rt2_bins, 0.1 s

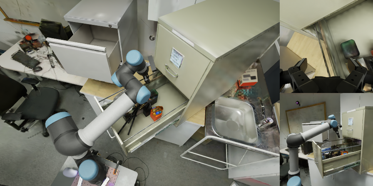R 628 -176 450, 47 -10 -88, -76 -56 -34, 85. Camera 20 -354 1150, 53 20 -82, 35 -94 0

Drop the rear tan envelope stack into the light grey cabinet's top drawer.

0 120 125 120 129 143 138 1
